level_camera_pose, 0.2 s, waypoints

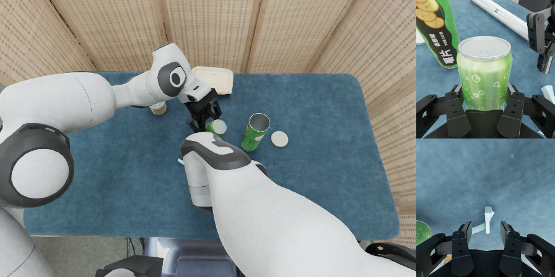R -26 776 194, -43 85 29, -56 -1 -83, 42. L 22 757 335, 47 73 -49, -69 -4 -72, 53. Camera 854, 0 93 37, 100 0 0
R493694298457585529444499417042 L505689334547573451431496428053

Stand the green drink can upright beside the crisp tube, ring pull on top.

R493694298456585529444500417042 L512685331566551444435500424013
